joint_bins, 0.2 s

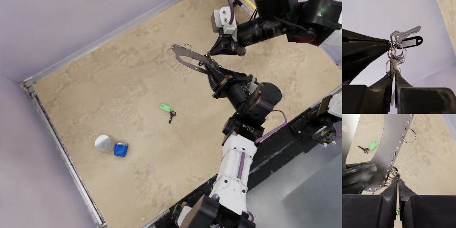R joints 31 92 88 -33 -22 -26, 362 -29 259, 44 70 -57, 88 -44 14, 2. L joints -63 93 58 16 -52 108, 331 5 260, 96 -17 -21, -9 56 -83, 5. Camera 159 252 809, 20 -14 -97, -55 -83 0

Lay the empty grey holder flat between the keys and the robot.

129 127 126 130 129 129 0 127 128 127 129 128 130 0
